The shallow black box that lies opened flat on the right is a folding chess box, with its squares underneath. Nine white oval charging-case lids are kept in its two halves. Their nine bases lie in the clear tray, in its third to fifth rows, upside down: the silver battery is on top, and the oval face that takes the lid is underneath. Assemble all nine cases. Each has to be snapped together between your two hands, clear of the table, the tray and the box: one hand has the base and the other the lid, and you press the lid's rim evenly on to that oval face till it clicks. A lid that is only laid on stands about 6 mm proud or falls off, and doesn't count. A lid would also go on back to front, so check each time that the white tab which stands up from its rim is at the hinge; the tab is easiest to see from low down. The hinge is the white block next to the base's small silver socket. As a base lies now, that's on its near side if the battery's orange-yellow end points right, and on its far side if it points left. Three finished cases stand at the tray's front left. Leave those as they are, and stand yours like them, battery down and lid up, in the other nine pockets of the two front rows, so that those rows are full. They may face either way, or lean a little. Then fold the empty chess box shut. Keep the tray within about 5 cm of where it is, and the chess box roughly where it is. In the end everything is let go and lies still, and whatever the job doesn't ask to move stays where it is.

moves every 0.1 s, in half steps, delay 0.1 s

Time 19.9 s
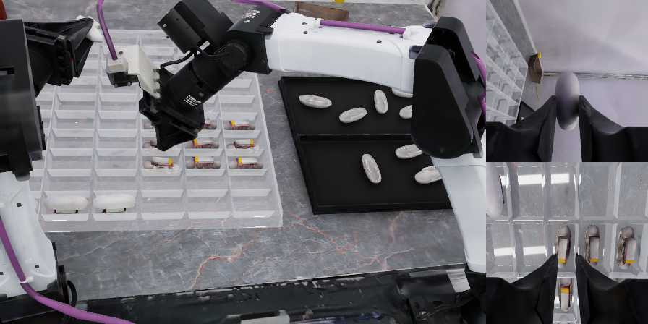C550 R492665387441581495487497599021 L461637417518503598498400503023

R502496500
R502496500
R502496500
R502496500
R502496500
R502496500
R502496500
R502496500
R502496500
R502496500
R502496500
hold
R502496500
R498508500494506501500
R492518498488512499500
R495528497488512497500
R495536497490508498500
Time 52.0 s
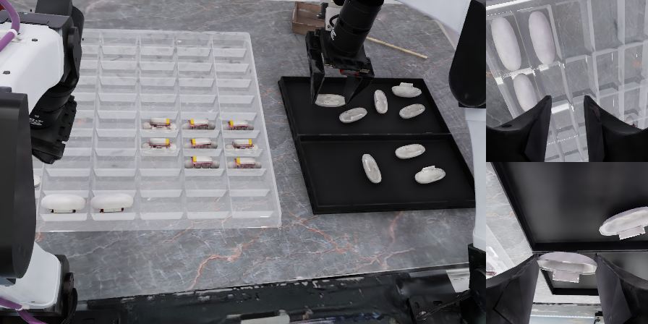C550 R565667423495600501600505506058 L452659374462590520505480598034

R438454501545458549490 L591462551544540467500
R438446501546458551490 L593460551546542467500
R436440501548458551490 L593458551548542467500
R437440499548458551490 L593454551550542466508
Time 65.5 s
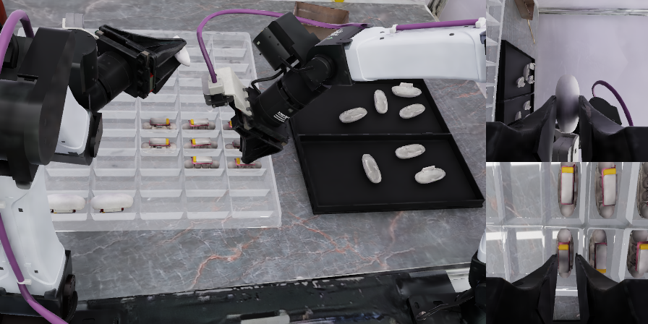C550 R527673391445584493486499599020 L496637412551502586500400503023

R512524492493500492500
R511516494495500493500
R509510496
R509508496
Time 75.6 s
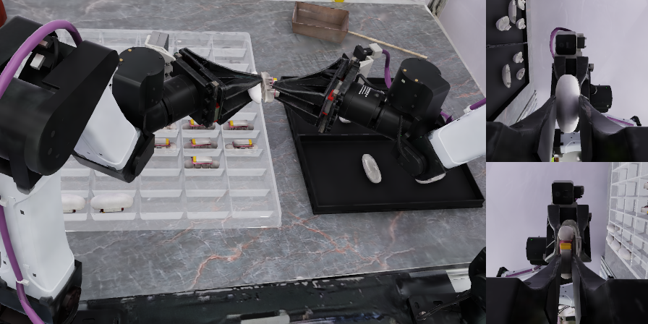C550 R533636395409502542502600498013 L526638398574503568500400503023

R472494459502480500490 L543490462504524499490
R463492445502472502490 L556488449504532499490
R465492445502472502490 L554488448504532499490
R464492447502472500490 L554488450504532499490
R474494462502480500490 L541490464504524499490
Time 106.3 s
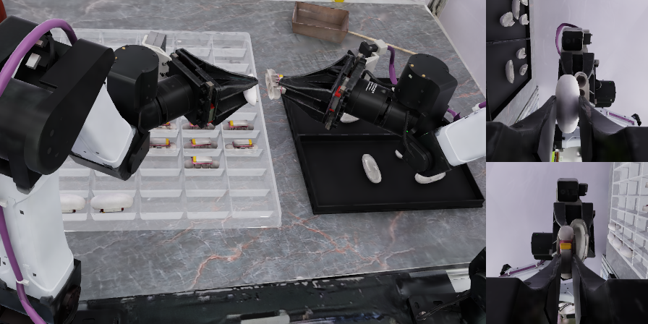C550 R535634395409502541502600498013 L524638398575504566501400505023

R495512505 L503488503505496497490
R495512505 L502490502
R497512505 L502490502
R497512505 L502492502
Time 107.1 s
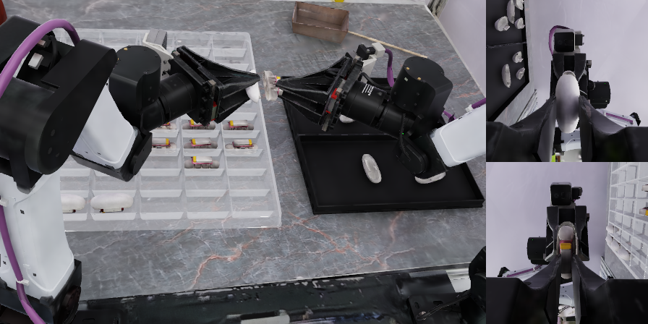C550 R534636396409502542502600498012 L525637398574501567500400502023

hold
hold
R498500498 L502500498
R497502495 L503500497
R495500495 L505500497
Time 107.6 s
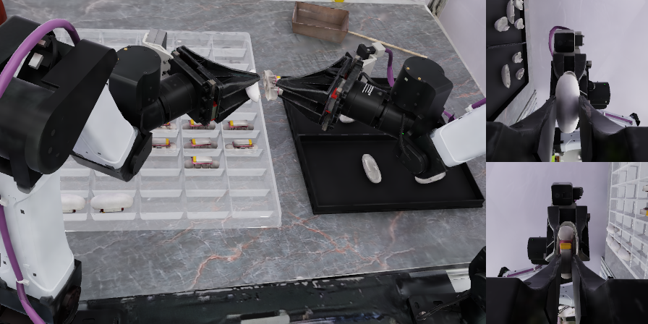C550 R534636396409502542502600498012 L525637398574501567500400502023

R497500497 L505502497
R497500495 L505500497
R495500495500498500490 L507500495500502502490
R494500490 L510500494
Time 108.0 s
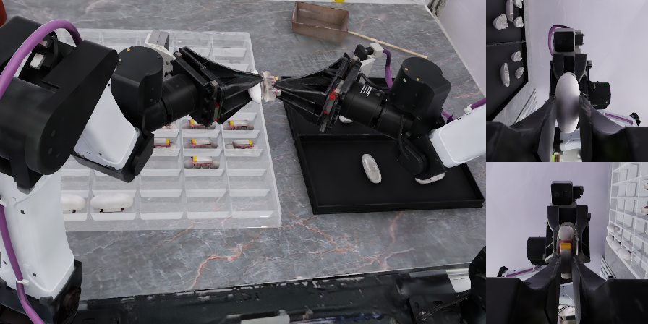C550 R533636395409502542502600498012 L526637398575501567500400502023

R492500488500494500490 L512500490500504502490
R492500488 L510500490
R492500488500494500490 L510500490
R492500488 L510500490500506502490
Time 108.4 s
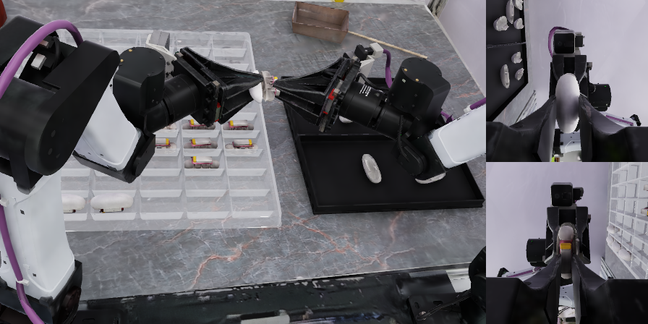C550 R533636396410502543502600498012 L526637398574501568500400502023

R492500488 L510500490500506502490
R492500488 L510500490500506502490
R494500489500494500490 L510500490500508502490
R494500489500494500490 L510500490500508502490
R494500489500494500490 L508500490500506502490
R494500489 L508500490500506500490
R501500496500496500490 L499500496500504502490
R507502506500500500490 L491502502500500502490
R512502509 L487502503
R516500512 L480502506
R522500513 L476500507
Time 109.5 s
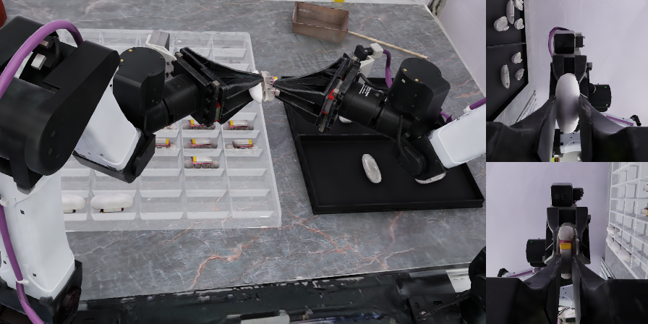C550 R533636396409502542502600498012 L526637398574502567500400503023

R525500518 L471500510
R522492519 L473488513
R520482519 L474476515
R517482518 L478474516504494499490
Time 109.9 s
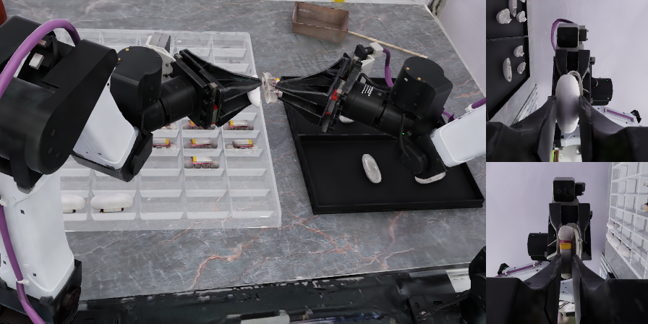C550 R534636395408502540502600498012 L526638397576504565501400505023

R515482517 L478472516506492499490
R511486517500506500490 L482478519506492499490
R507492516500506500490 L486484517506492499490
R505496513500506500490 L488486516506492499490
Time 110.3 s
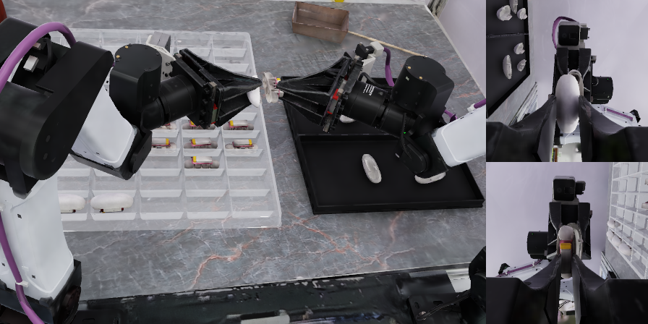C550 R534635395408502539502600498012 L526638396577505564501400506023

R505498515500508500490 L490488516509490498490
R503500513500508500490 L490490516509490498490
R503502513500508500490 L491492514509490498490
R505502515500508500490 L490494516506490499490
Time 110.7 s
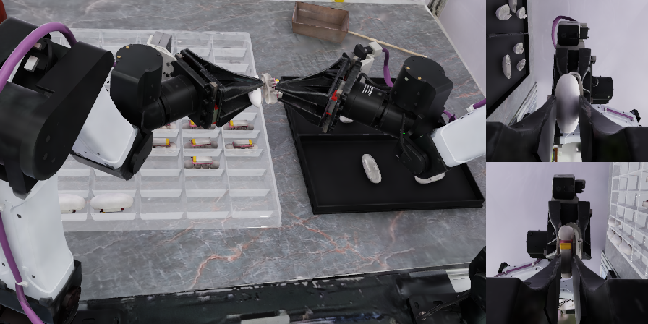C550 R534635394408502539502600498012 L526637396577504564501400505023

R507504516500508500490 L488498516506490499490
R507506516500508500490 L488498516504492499490
R507504516500508500490 L489498514504492499490
R507504514498508500490 L489498514504492499490
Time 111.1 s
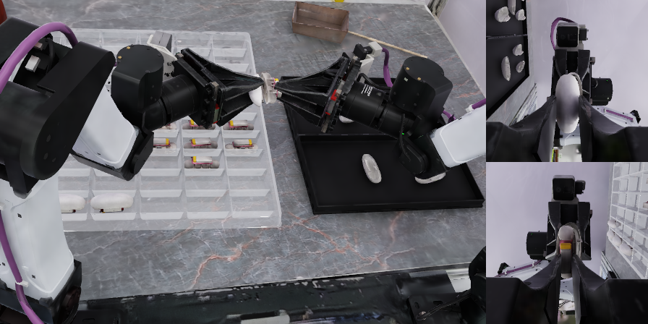C550 R533635394408502539501600498012 L526637396576504564501400505023

R507504514498506500490 L489496514506492499490
R507504514498506500490 L489496512504494499490
R508504512498506500490 L490498510504494499490
R508504512498506500490 L492498509
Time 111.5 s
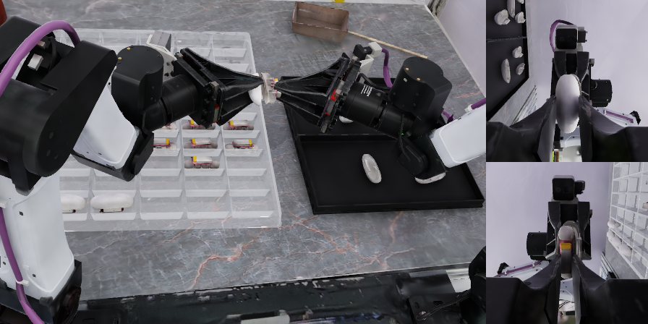C550 R533636394408502539501600498012 L526637397576503565500400504023

R508502512 L492498507
R506502510 L493500503
R503502505 L496502501
R503502505 L498504502
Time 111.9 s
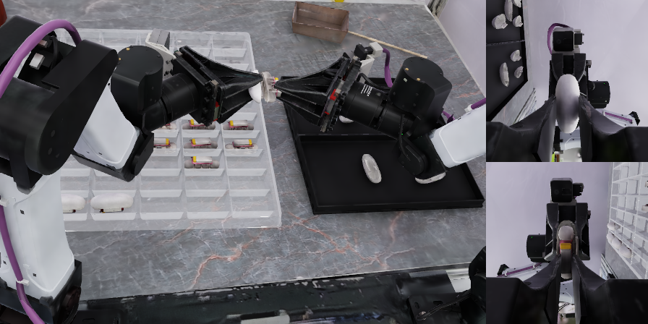C550 R533636395409502541501600498012 L526637398575501566500400502023

R503502503 L498504500
L498504500
L498504500
L498504500
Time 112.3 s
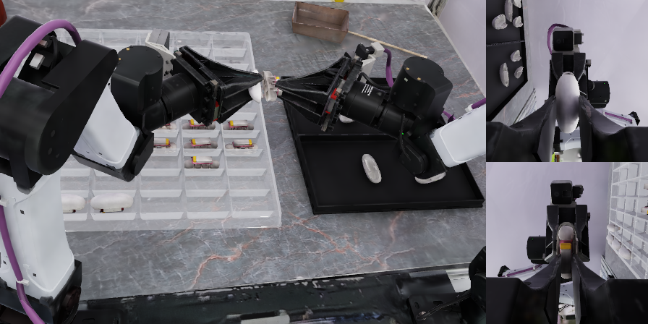C550 R534636396409502541501600498012 L526637398575501567500400502023

L498504500
L498504500
L498504500
L500504498
L500504498
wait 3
R498502498
R497502497 L502502498
R495502497 L505500497
R495502497 L505500497
R493502494 L507500495
R491502492500498500490 L509500496500502500490
R488502487 L512500492500504500490
R485500483500494500490 L517498489500506500490
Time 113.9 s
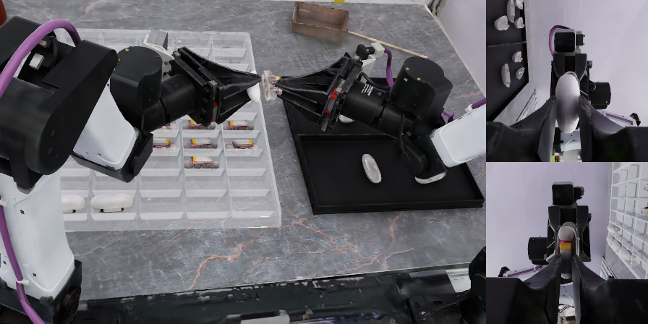C550 R534636396409502542501600498012 L525637398574502567500400502023

R487500485 L517498489500506500490
R490502488 L517498489500506500490
R491500492 L514498491
R493502492 L512498492
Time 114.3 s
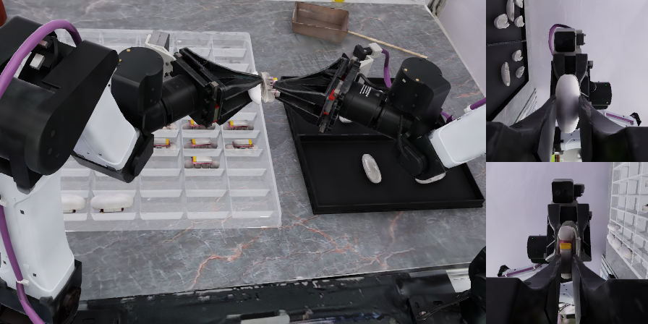C550 R533636395409502541501600498012 L526637397575502567500400503023

R493500492 L512498492
R491500492 L512496492
R493500492 L512498492
R493500492 L510498494
R494500490 L510496494
R493500492 L510496492
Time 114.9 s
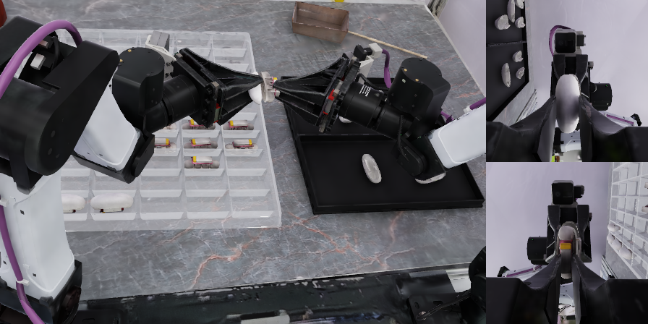C550 R533636395409502542501600498012 L526637398574502567500400503023

R495500493 L510496492
R502500500500500500490 L500496498500502500490
R509500506502502500490 L491496504500500500490
R512500511 L487496505
R517500514 L482496506
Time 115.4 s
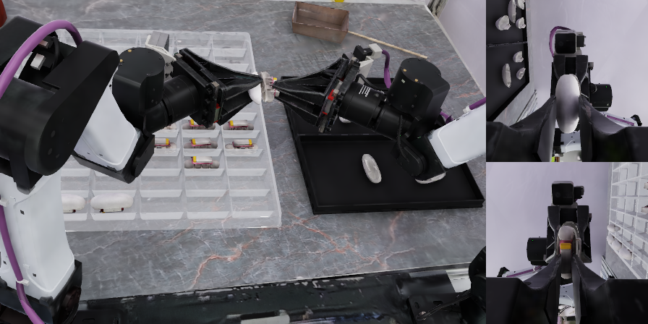C550 R533636395409502542501600497012 L526638398574503567500400503023

R521498515 L477494509
R525496518 L473492511
R523486517 L475482511
R519478514 L476472515
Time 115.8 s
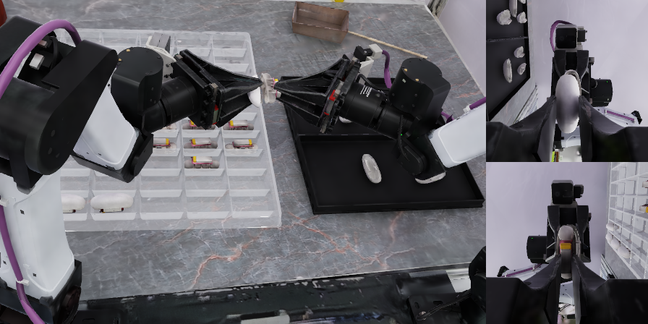C550 R534637396409503541502600497012 L526638397576503565501400504023

R514478511 L478472516504494499490
R512478511 L480470516506494499490
R508478510 L484472517509492498490
R505480507 L488480516507492497490
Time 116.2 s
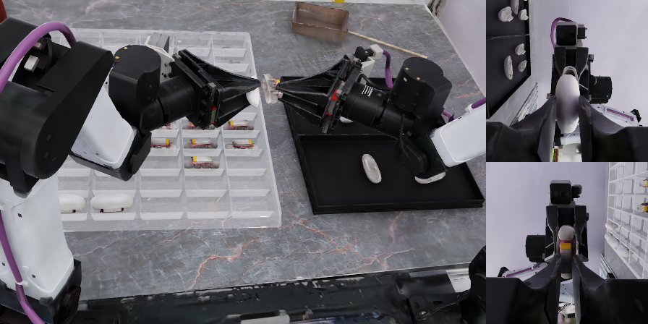C550 R534637396409504541502600496012 L525638396576505564501400506023

R503482507506504501490 L490482516507492497490
R505486507506504501490 L490484516507492497490
R501488504506504501490 L493486515507492497490
R501490504506504501490 L493488515507492497490
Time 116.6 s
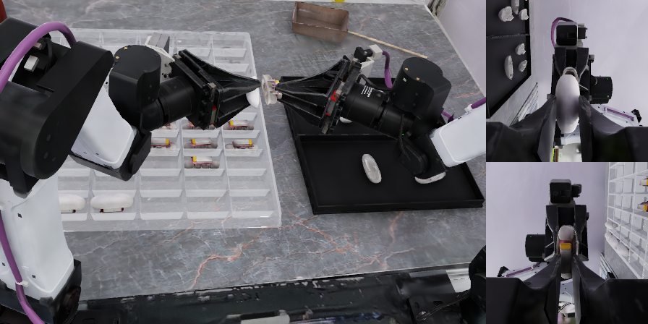C550 R534637395409504540502600496012 L525638396577505564502400506023

R503490507506504501490 L493488515507492497490
R506490510506506501490 L490490516507490497490
R506492510506506501490 L488492518507490497490
R506492510506506501490 L488494518505492497490
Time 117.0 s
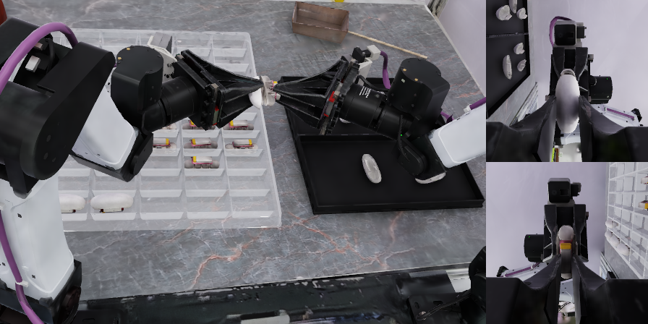C550 R533637395408504540502600496012 L526638396577504564501400505023

R507490508506504501490 L488494516504492499490
R507490508506504501490 L488494516504492499490
R507490508 L489492514504492499490
R507490508 L489494512504494499490
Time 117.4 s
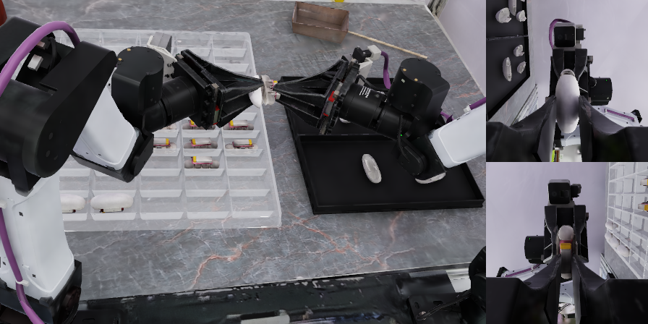C550 R533637395409504541503600496012 L526638396576503565501400504023

R505492505 L490496510
R505492505 L492498507
R505494505 L495498505
R505496503 L495498503
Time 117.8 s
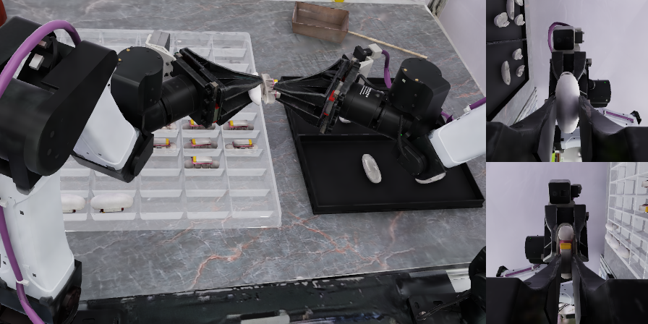C550 R533637395409503541502600497012 L526637397575502566500400502023

R504496501
R502496500
R502496500
hold
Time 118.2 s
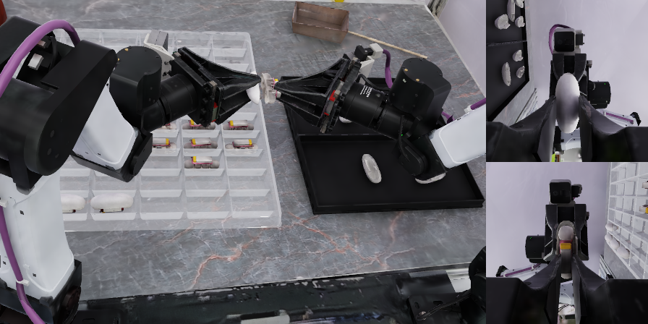C550 R534636395409503541502600498012 L525637398575502567500400502023

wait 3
R498502500 L502498498
R496502499 L504500499
R497502497 L507500497
R495502497 L507498497
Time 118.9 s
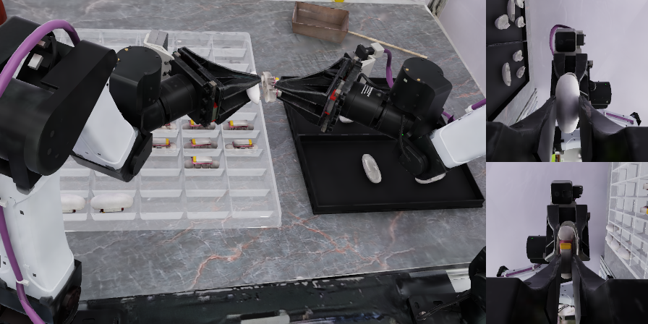C550 R534636395409502542502600499012 L525637398575502567501400502023

R493502494 L511498496
R491500492498496500490 L511498494500502500490
R488500487 L514498491
R485500483498492500490 L519498488500506500490
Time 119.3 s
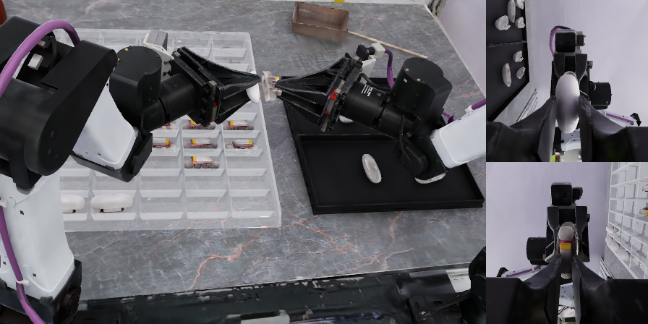C550 R534636396410502543502600498012 L525637398574502567501400502023

R485500483498492500490 L519498488
R487502485498494500490 L516498491
R488502487498494500490 L512498492
R490502488 L512498492
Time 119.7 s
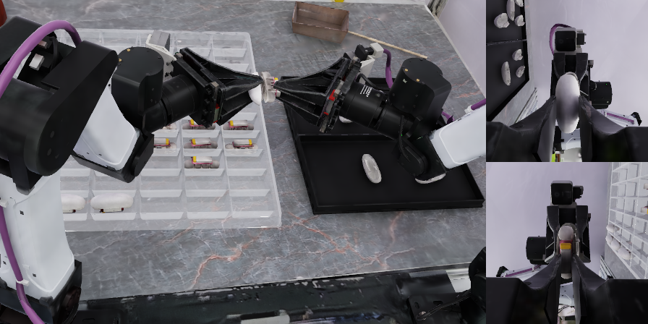C550 R533636395409502542502600499012 L526637397575502566501400502023

R490502490 L512498492
R490502490 L512498492
R490502490 L511498494
R492502490 L510498494
R491502492 L510498494
R491502492 L510498494
R491500492 L510498494
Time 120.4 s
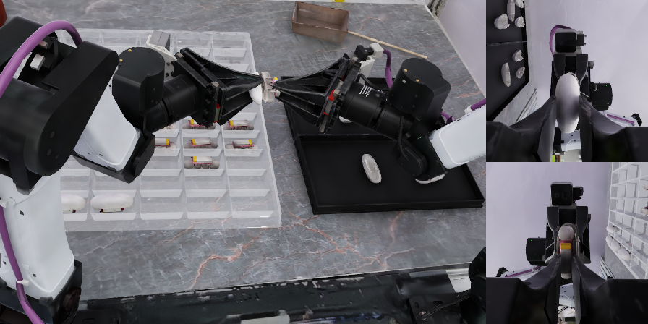C550 R533636395410502543502600499012 L526637397574502567501400502023

R498502498498498500490 L500498500500502500490
R507502506498500500490 L490500506500498500490
R510502510 L486500507
R515502514 L480500508
R519502514 L476500509
R522502519 L471500512
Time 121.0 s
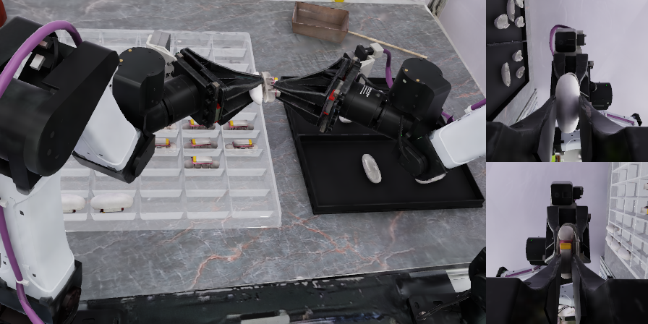C550 R533636395409502542502600499012 L526637397575502567501400502023

R519494518 L473490513
R517486518 L477482513
R513486517 L481484510
R513484517 L482484508
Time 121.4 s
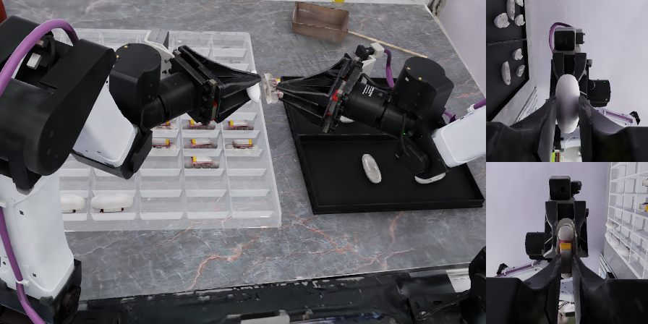C550 R534636395408503540502600498012 L525637398576502565501400503023

R508490518 L484492507
R504496517 L489500506
R503500515500506502490 L491502504
R502502517500506502490 L491506504
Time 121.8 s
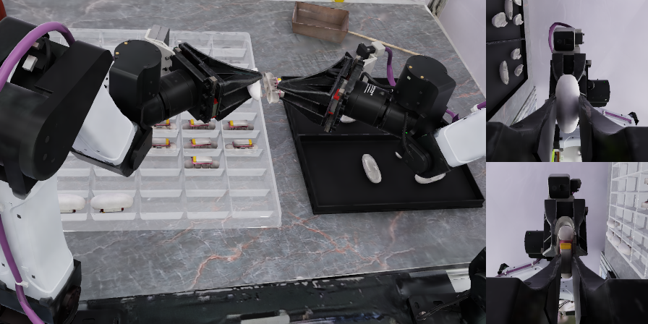C550 R534635394408503540502600498012 L525636398576502565501400503023

R501504515500506502490 L493508505
R499506512500506502490 L493510503
R499508514500506502490 L491510504500494500490
R502508517500508500490 L489512506500494500490
R504508517500508500490 L489514506498494500490
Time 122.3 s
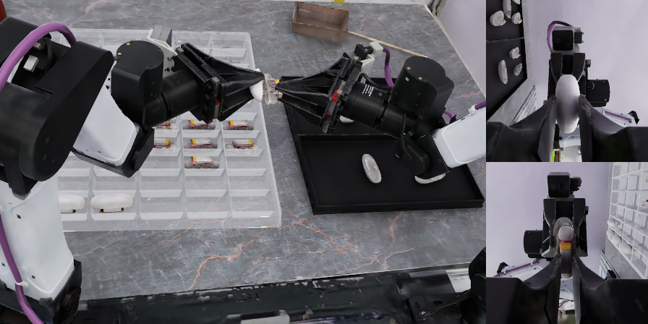C550 R534635394408503539502600498012 L526635397576502565501400502023

R504506517500508500490 L489514506498494500490
R505506515500506500490 L489514506498494500490
R505506515500506500490 L489514504
R505504513 L489512504
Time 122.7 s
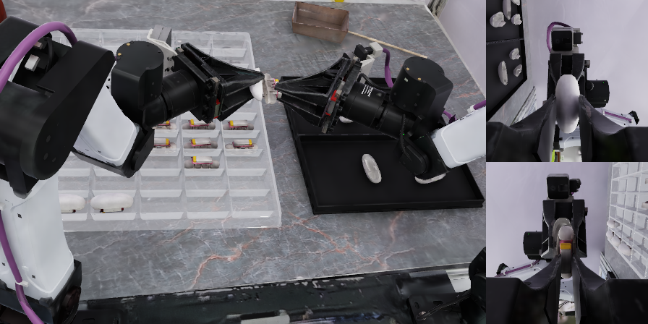C550 R534636394408503540502600498012 L526635398576501565500400502023

R505502513 L489512502
R504498511 L492508500
R504498509 L493506503
R503498507 L495504503
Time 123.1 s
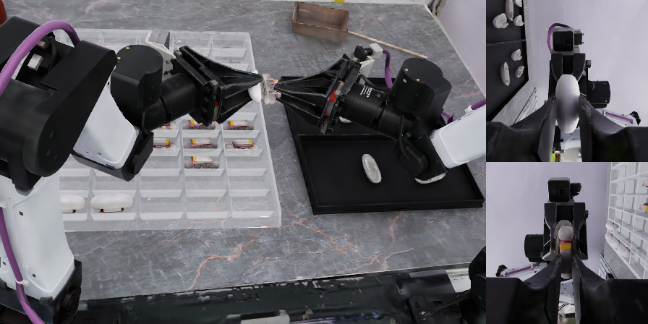C550 R534636395409503541502600498012 L526637397575502566500400502023

R501498504
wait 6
R498498500 L500500500
L502500498
R497498497
R495498497 L504500499
R493498494 L507500495
R491498492500498502490 L512500492500504500490
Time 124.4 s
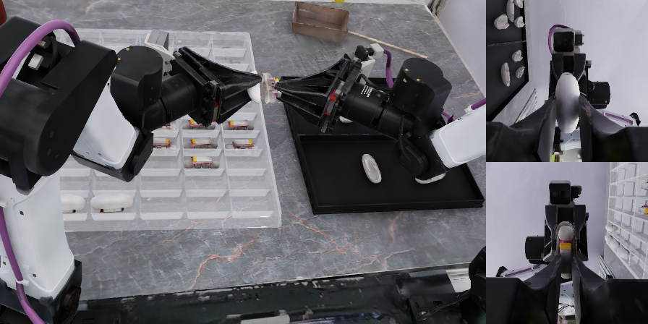C550 R534636396409503542502600498012 L525637398574502567500400503023

R490498490 L514500491
R485496483500494502490 L517498487500506500490
R487496483500494502490 L517498487500506500490
R489496485500494502490 L517498489500506500490
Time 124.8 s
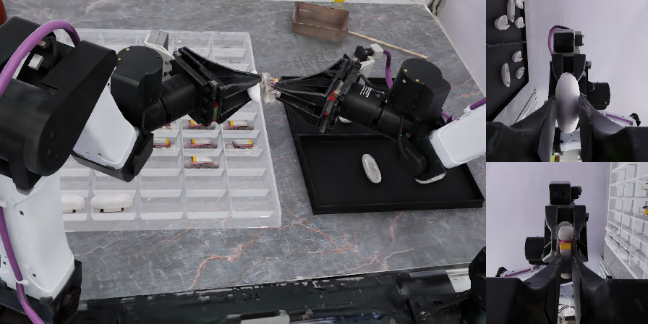C550 R533637395409503542502600498012 L526637398574502567500400503023

R492496490 L514498491
R492498490 L512498490
R492498490 L512498490
R492496490 L512498490
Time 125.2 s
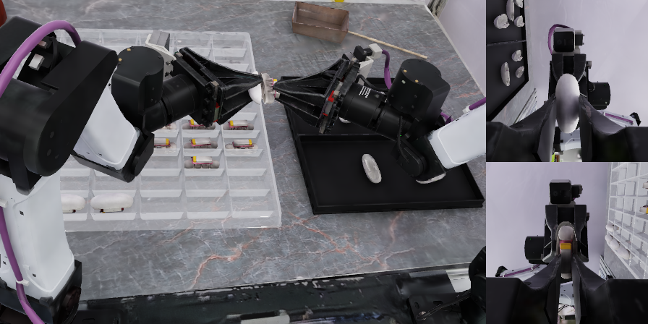C550 R533636395409502541502600498012 L526637397575502567500400503023

R492496490 L512498492
R494498490 L510498492
R494498490 L510498494
R493498492 L508498493
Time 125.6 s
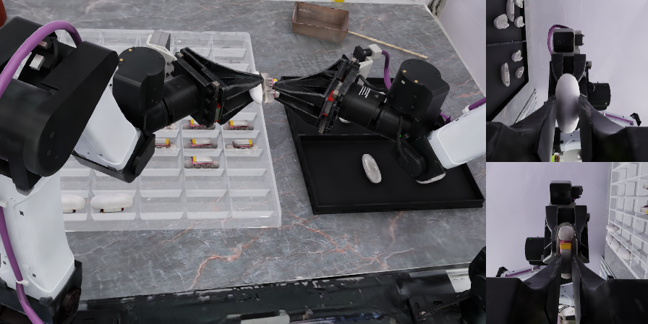C550 R533636395409502542502600498012 L526637397574502567500400503023

R495498493 L508498493
R497498495 L505498495
R499498496 L503500497
R498498498 L503498497
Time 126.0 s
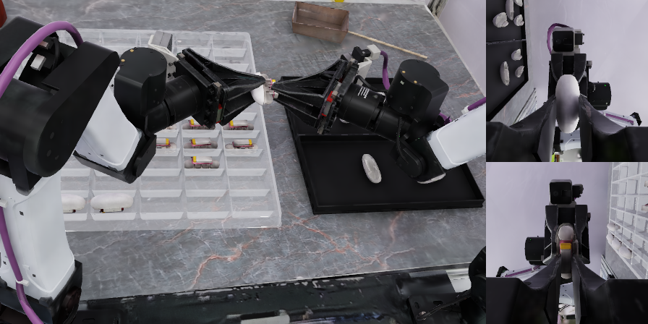C550 R532636395409502541501600498012 L527637397575502566500400503023

L503500497
L503498497
L503498497
L503498497
L503498497
L503500497
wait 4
R494498490500494500490 L510498490502506500490
R488496481502492500490 L518498483502510500490
R479494467502484500490 L531496470502518500490
R470492450502476500490 L544494456502528500490
R472492451502476500490 L544494458502526500490
R471492453502476500490 L544494458502526500490
R481494467502484500490 L529496471502518500490
R488496479502490500490 L518498481502512500490
R491496486502492500490 L515498487502510500490
R496498491500496500490 L508498491502506500490
R498498498500498500490 L502498498502502500490
R502498502500502498490 L498500502500500500490
R505500505500504498490 L495500505500496500490
R505500507 L492500507
R508500510500506498490 L490500508500494500490
R511500515500508498490 L485500511500492500490
R511500515500506498490 L485500511500494500490
R510500512500506498490 L488500510500494500490
R510500512 L488500510
R510500510 L488500508
R508500510 L490500508502496500490
R507500508500504500490 L490500506
R509500508 L490500506
R509500508 L490500506
R509500508 L490500506
R507500508 L490500506
R507500508 L490500506
R507500508 L492500507
R507500508 L492500507
R507500508 L492500507
R505500507 L492500507
R505500505 L493500505
R503500505 L495500503
R503500505 L495500503
R503500505 L495500503
R503500505 L495500503
R503500503 L495500503
L497500503
L497500503
L497500503
L497502503
L497502503
L497502503
R503502503 L498502502
